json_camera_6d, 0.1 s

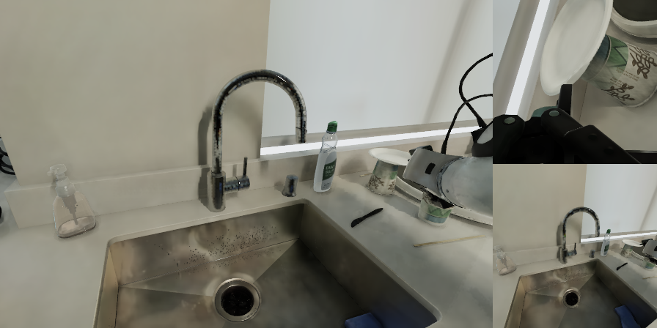R 442 25 614, 28 -4 96, 36 93 -7, 74. Camera 392, 4 -92 -39
{"arm": {"position": [0.442, 0.025, 0.614], "rotation": [0.891, -0.362, -0.275, 0.357, 0.932, -0.070], "gripper": 0.074}}

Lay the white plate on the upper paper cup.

{"arm": {"position": [0.447, 0.012, 0.633], "rotation": [0.964, -0.147, -0.219, 0.145, 0.989, -0.025], "gripper": 0.042}}
